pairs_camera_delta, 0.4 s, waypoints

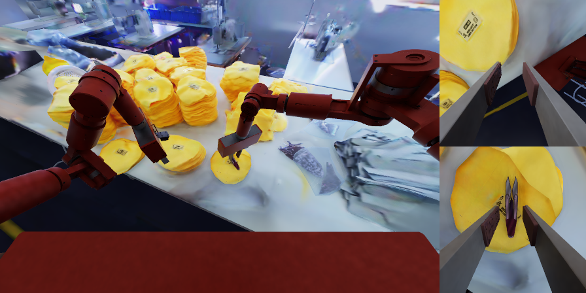R 66 47 678, -7 51 85, 88 -37 29, 32. L -204 40 545, 8 58 81, 54 66 -53, 29. Base. Head 0 51. Camera 611, 0 -63 -78

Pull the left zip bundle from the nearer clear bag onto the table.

R: position x=+76 y=-31 z=-12 rotation rx=-0.2 ry=+0.0 rz=+0.2 grip=+25 | L: position x=+0 y=+0 z=+0 rotation rx=+0.1 ry=+0.5 rz=-0.3 grip=-1 | base forward=+0 left=+0 turn_left=+0.1 | head pan=+0.0 tilt=-0.1
